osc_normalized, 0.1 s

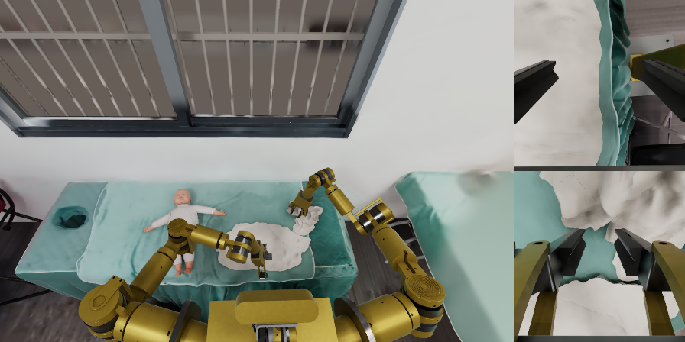R 567 -219 58, 9 8 -99, -55 -83 -12, 35. L 270 -30 83, -1 -26 -97, -100 7 -1, 90. Camera -87 47 1286, 62 -3 -78, -3 -100 1

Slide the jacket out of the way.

[0.000, 0.000, 0.000, 0.000, 0.000, 0.000, 0.21, 0.000, 0.000, 0.000, 0.000, 0.000, 0.000, -1.00]
